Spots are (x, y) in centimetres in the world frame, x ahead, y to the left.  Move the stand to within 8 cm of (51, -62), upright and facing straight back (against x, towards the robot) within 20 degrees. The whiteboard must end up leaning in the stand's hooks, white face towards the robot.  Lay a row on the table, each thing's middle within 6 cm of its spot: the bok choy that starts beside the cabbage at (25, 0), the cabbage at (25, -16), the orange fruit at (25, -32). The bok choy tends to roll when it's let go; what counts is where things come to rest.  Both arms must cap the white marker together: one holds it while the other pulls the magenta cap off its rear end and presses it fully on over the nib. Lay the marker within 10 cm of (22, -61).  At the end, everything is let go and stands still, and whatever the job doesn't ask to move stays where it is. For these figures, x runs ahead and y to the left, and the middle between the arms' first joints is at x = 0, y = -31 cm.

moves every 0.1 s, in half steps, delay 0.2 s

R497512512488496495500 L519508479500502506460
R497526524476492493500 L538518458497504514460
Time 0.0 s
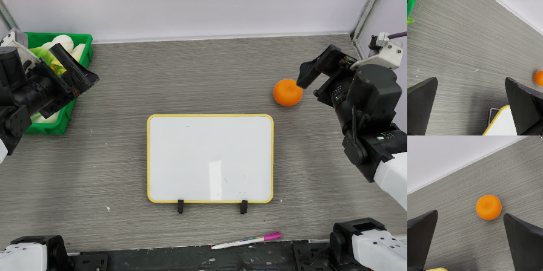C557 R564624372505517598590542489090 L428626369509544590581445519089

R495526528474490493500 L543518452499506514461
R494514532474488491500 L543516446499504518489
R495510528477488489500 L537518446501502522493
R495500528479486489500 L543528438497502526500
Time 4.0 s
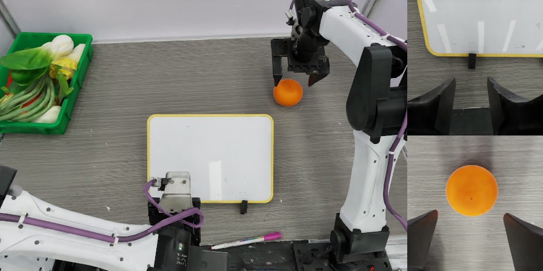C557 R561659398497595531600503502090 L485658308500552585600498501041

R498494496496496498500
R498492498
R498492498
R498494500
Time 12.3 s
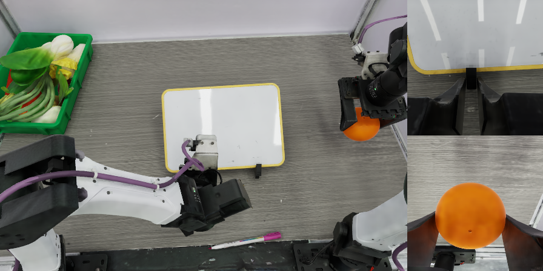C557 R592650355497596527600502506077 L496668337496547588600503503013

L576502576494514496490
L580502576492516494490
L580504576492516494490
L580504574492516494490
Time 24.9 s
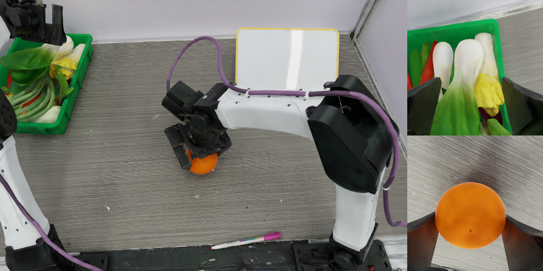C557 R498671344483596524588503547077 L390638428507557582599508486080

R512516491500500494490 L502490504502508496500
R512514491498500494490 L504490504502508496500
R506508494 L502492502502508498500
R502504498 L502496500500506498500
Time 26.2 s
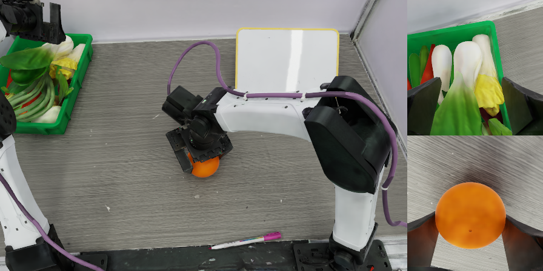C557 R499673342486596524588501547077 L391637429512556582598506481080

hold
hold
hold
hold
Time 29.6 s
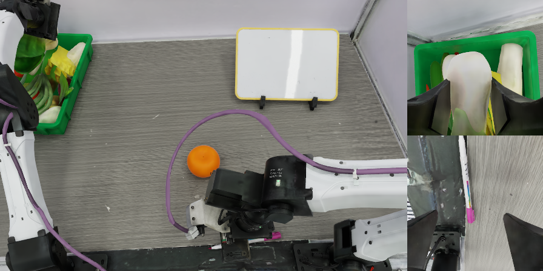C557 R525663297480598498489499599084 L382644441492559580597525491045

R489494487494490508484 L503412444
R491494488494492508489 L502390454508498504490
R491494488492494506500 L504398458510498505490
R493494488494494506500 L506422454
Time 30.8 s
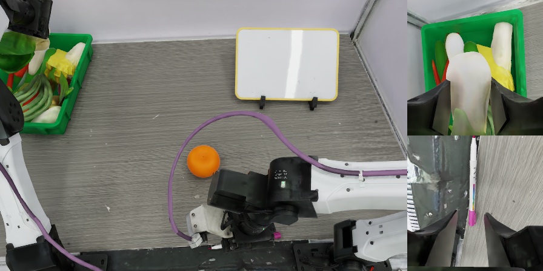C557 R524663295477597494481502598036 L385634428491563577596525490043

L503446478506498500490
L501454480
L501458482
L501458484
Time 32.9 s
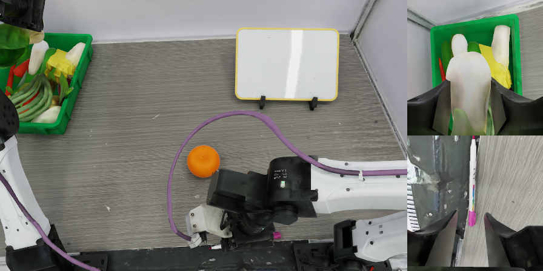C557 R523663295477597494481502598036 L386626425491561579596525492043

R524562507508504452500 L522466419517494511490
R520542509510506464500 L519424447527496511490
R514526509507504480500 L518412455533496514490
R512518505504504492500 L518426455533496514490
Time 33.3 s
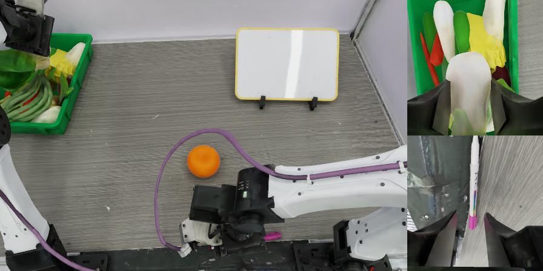C557 R525671295497600496482504598036 L388637412489569572597524491043

R512512505 L517462451521496511490
R512516503 L521470441520496509490
R516520503 L519460443521494511490
R520522501502500492500 L517464449520494509490
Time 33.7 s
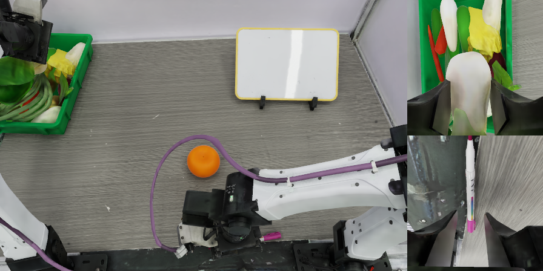C557 R524673296500600498483502598036 L392632402486562577596529495043

R524524501500500492500 L519460441522494509490
R526524501500500492500 L519460441523494511490
R526522499500502492500 L517474445518494509490
R526520499500502492500 L517474439518494509490
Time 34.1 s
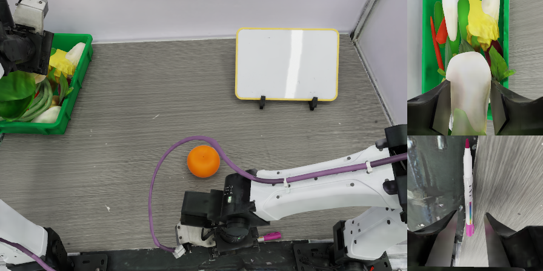C557 R523675296500600498483502599036 L395630393482558579595532498043

R526520499500500492500 L515472439520494509490
R526520499500500492500 L513482443518494509490
R526520499500500492500 L515484437518494509490
R526520499501500490500 L513484437519492511490
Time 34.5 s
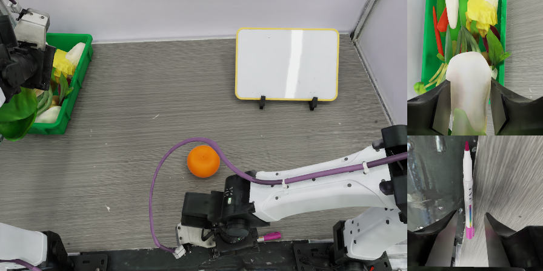C557 R523676296499600498483502599036 L398630381478555581593536501043

R528520499501500490500 L511492444516492509490
R528518499501500490500 L509496438517490511490
R528514499500500492500 L503500438519490511490
R528512499500500492500 L501506444515490511490
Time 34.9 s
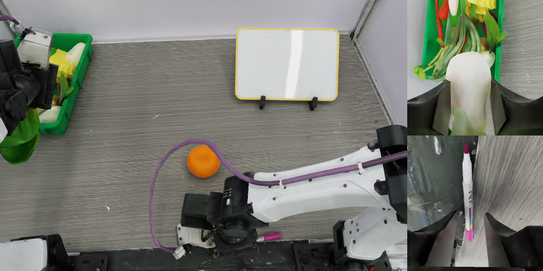C557 R523677296500600498483502599036 L401630370474549583592540505043

R528512499500500492500 L497514440517490511490
R528512499500500492500 L493516444519488513490
R524508499500500492500 L492522452517490511490
R514504501500500496464 L490530451517490511490
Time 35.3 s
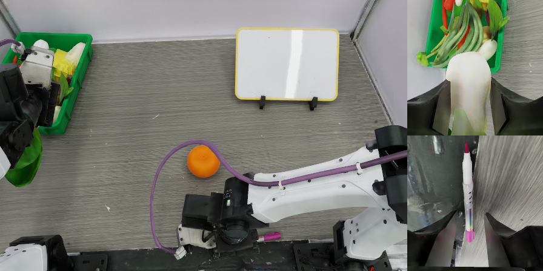C557 R525678296501600498483502599036 L402635359469544584590543510043

R506500500500500498464 L488532459519488513490
R504500500500500498477 L490550469517490511490
R504500500500500498493 L491554482515492511490
R504500500500500498493 L490548501514494509490
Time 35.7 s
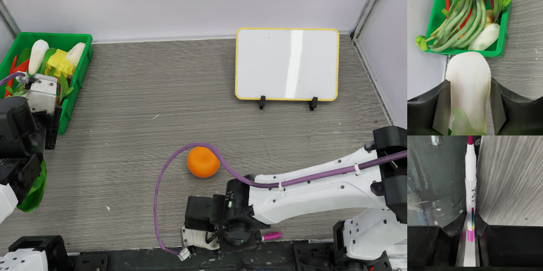C557 R526679296503600498483502599009 L402644350464540584587547515043

R504500500500500500493 L493540514516496507490
R502470502 L495536520514498505490
R502440504 L497534522514500505490
R500434504 L497516520516500505490
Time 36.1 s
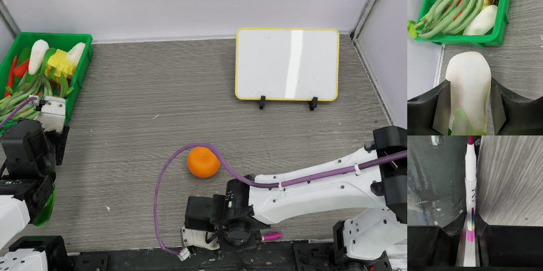C557 R526679296503600498483502599009 L401655349461539583586548517043

R487416517 L497502518518500505490
R486412531 L497494518518500505490
R492410542 L497500514516500505490
R496426536 L498502508512500505490
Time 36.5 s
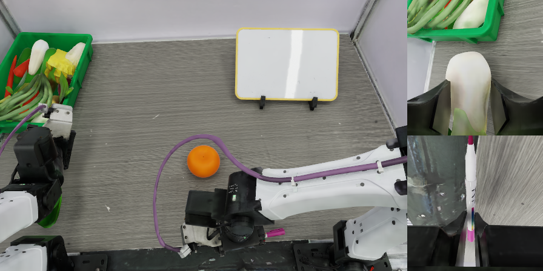C557 R526671297503600499483502599009 L401660351461539583586548518043

R498436530 L498498504510500505490
R501444526 L498490504510500505490
R497446528 L498492504510500505490
R493450528 L498498500506500504490
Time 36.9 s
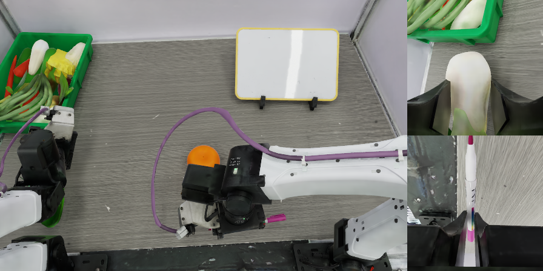C557 R526661302504600498485502599009 L401662352461536585586547519043

R493456522 L498502498504500504490
R493462518 L498498498506500504490
R491466516 L498498500506500504490
R491468518 L498498498504500504490
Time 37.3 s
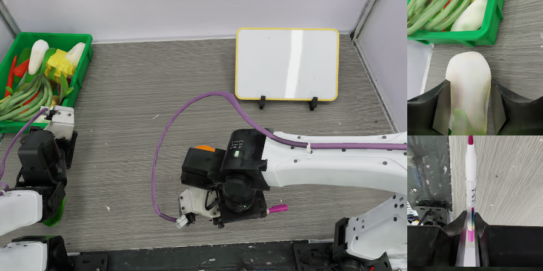C557 R526657305504600498484503599009 L401663352461536585586547520043

R489468517 L498498498504500504490
R489468517 L498496498504500504490
R489474513 L498496498506500504490
R490480509 L498498498504500504490
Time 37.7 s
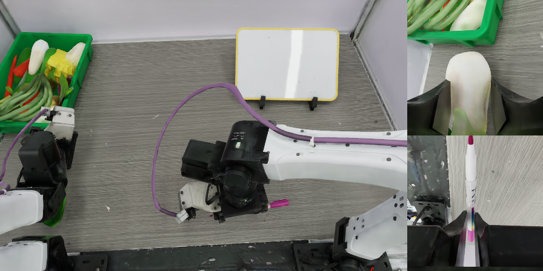C557 R526654307504600498484503599009 L401663352461536585586547520043

R492484508 L498498498504500504490
R490486507 L498496498
R488486507 L498494500
R488486507 L498496500
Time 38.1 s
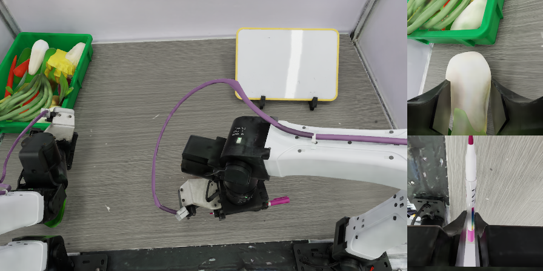C557 R526653308505600498483503599009 L401663352461534585586547521043

R488488505
R492492504
R498498500
hold
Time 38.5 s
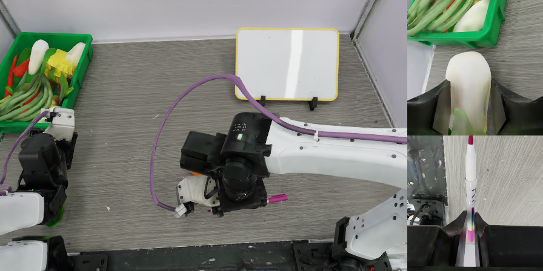C557 R525651309502600499483502599009 L400663352460533586585548521043

hold
hold
R499496510502516506493 L500502500500500500524
R499490520503532512493 L500502500500500500524
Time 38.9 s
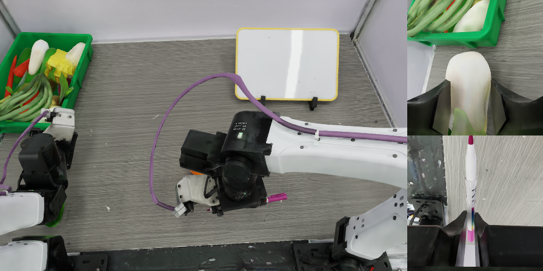C557 R525651309502600499483502598009 L400663352460533586585548521043

R496484530505544518493 L500500500500500500523
R494478534507552524493
R488474533511554529493
R486474535510554531493
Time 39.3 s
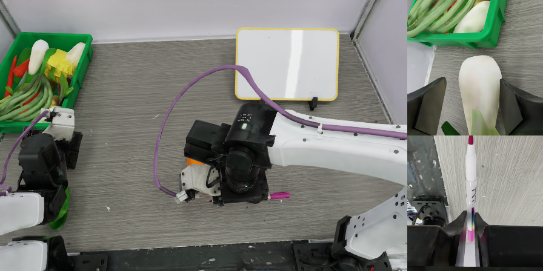C557 R526650312499600500498500600009 L400662352460532586585548521066

R484476535510556531493
R484478535511556529493
R484480535511556529493 L500484498
R482480535510556531493 L500464498
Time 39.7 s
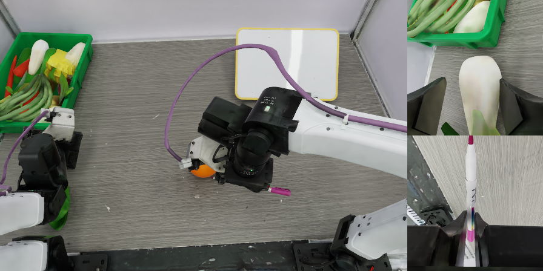C557 R527647317488599506524497597009 L400662352460532586585548521066

R484478539510558531493 L500436500
R486478541512558531493 L500412504
R486480541513558529493 L500406508494500498500
R486482543513558529493 L498416506488500493500
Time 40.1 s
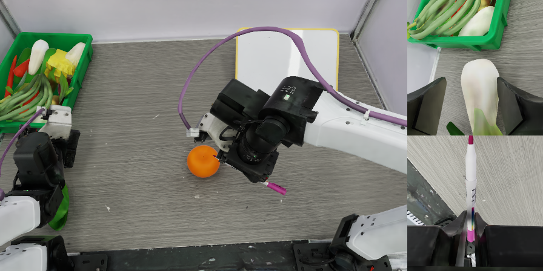C557 R526644321480597512545498589009 L400656352460530587585548522066

R488484543511558529493 L495442514481500485523
R490484546510558531493 L493458524479502475523
R490486546508558530493 L490478532482502465517
R488486545508558532493 L492488538486502459500
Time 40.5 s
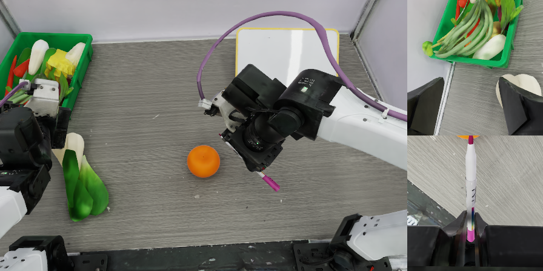C557 R525641325474594522567501574009 L400640355461529587585546523080

R486486547508556534493 L498500540488504455500
R486486547508556536493 L502496544492504454500
R485484549506554540493 L502488548496504454500
R485484549506554542493 L503486550498502454500
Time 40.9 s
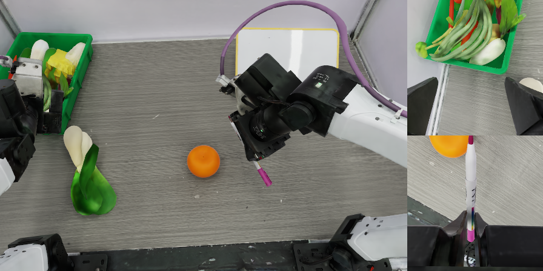C557 R525640330470590530583509555009 L396638361464541584591535521089

R483484551504550544493 L502486548498502454500
R480484547504548548493 L502484548498502454500
R476482547501544550493 L500482548498502454500
R476482545501542552493 L499482550498502454500
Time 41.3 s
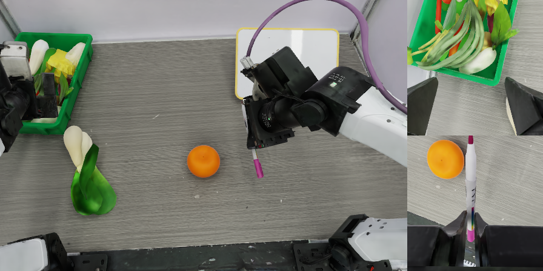C557 R525638337466585540593523530009 L394637370473550582596517521089

R474480545501540556493 L501484550498502454500
R472480545501540556493 L501486552498502454500
R472478545501538558493 L501486554496502454500
R472474547501536558493 L499484558496502452500
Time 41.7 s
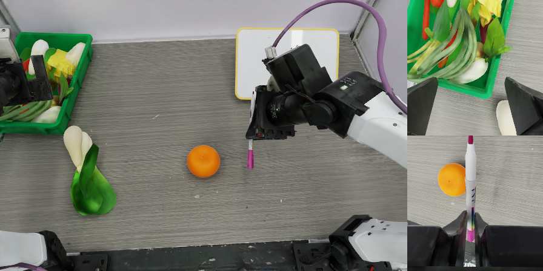C557 R525638342460579547591541509009 L391636378482555582598500522089

R473472549501536560493 L497484564496500452500
R473472549503536560493 L497486568496500452500
R473470549503536560493 L496490574496500454500
R474466547505536558493 L496492580496500458500
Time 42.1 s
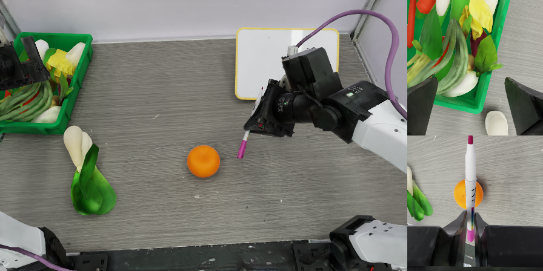C557 R524638347454572552581558492009 L389635387490558581596485522089

R476466539506526546493 L499492554498500466500
R478464539508526546493 L499496554497500472500
R480464539508528548493 L497496556499500478500
R484470531506522540493 L495490550501500482500
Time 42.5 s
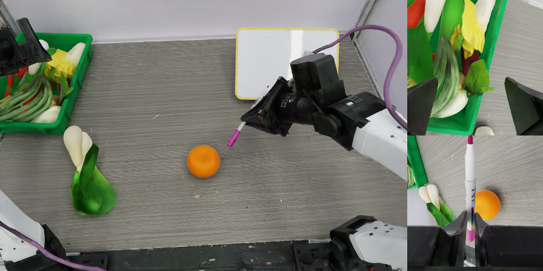C557 R522638352451564559566572477009 L387636399499560580593472523089

R484470531506522540493 L495498552501500486500
R484466533508522540493 L500500544499502488500
R486470533508522538493 L499494552501502490500
R489474525508518530493 L504492538501502490500
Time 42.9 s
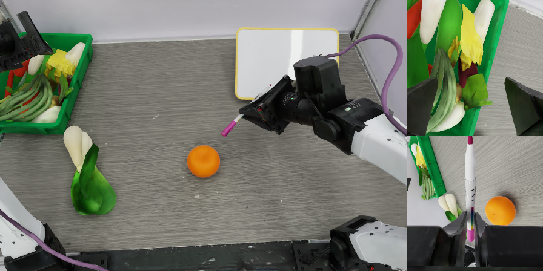C557 R521636356449558564552580469009 L385638407501561580592468524089

R491472526509516528493 L507496528499502490500
R493474524509514526493 L509494524499502490500
R495480522509514524493 L509490528500502492500
R495482522507514520493 L511494527500502492500
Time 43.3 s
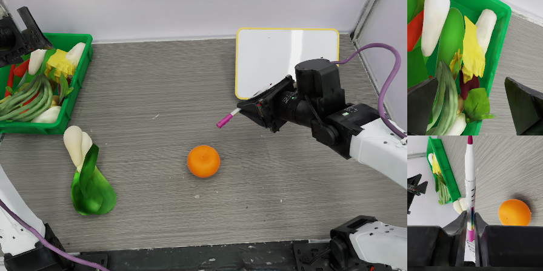C557 R520635358448552568538585464009 L382639414501560580591467524089

R495482520509512518493 L513496521498502492500
R497482520509512518493 L513494521498502492500
R497486520507512516493 L511492521498502492500
R497488518507512516493 L509492520498502492500
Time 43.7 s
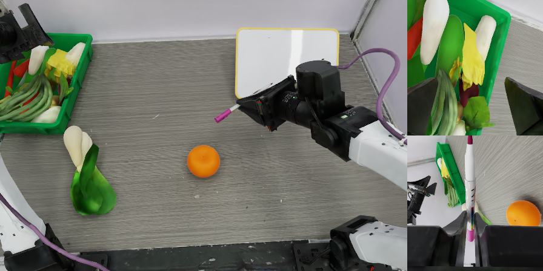C557 R520634360448549570532587462009 L382640417501560580591467524089

R497488518507510512493 L509492514498502492500
R497490516507508510493 L512492509498502492500
R497492512508506508493 L514492503498502492500
R497492510508504506493 L514490501500500492500
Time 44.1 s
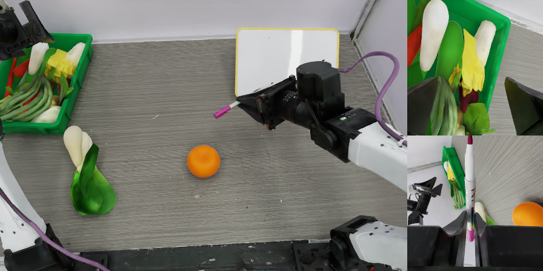C557 R520633361448547572526588461009 L381640420501560580591467524089

R497492510508504506493 L514488503500502492500
R498492508508502506493 L514490503500502494500
R498490508508502504493 L510490503
R496490506506500504493 L508498500
